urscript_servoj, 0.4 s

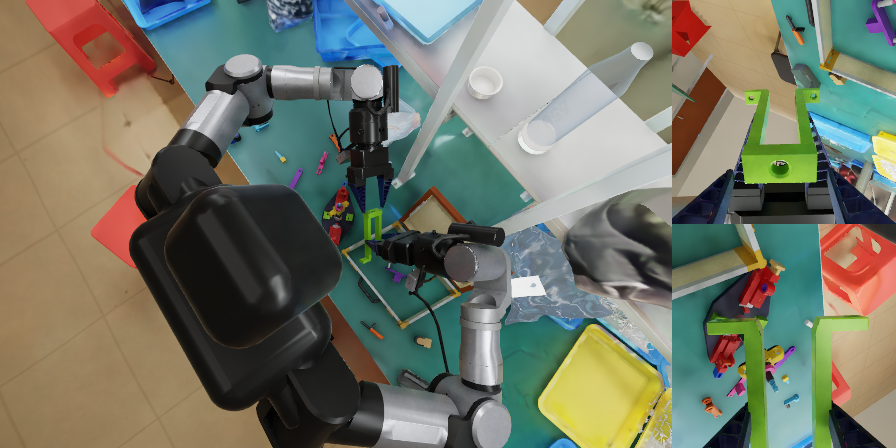R joints -56 -56 40 -105 -107 82 72, 281 -49 245, -32 52 -79, -87 17 46, 46. L joints -63 51 -45 -81 128 85 -41, 318 18 291, -43 -70 -57, 87 -17 -46, 59. Camera 118 -109 1044, 13 19 -97, 81 -58 0
servoj([-0.9785, -0.9764, 0.7017, -1.8337, -1.8737, 1.4238, 1.2554]) # right
rq_move(142) # right
servoj([-1.1053, 0.8846, -0.7875, -1.4171, 2.2314, 1.4770, -0.7103]) # left
rq_move(109) # left

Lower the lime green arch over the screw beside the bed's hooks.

rq_move(255) # right
servoj([-1.0899, 0.8761, -0.7979, -1.4426, 2.2183, 1.4495, -0.7193]) # left
rq_move(107) # left
